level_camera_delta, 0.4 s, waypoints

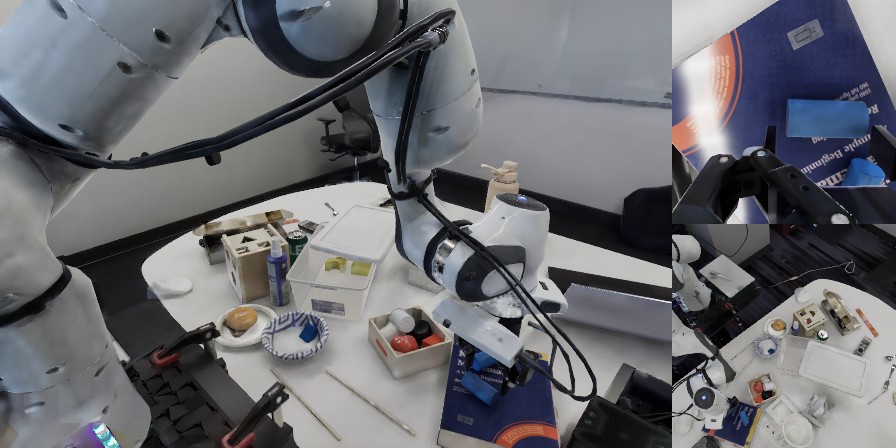R 256 566 528, 0 100 1, -62 -1 78, 70. Camera 649, -1 44 90, 100 2 0

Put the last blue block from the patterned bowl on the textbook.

R430447538501499498470
